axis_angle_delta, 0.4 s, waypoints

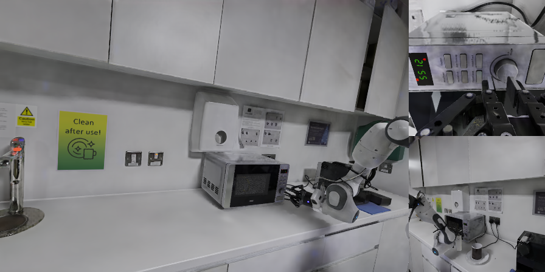R 609 -51 103, 99 13 -3, -3 0 -100, 22. Camera -121 960 484, 86 -49 -10, -48 -87 12

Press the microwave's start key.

position: 0.5 -0.3 2.1; rotation: -0.11 0.43 0.90 1.2; gripper: 0.1
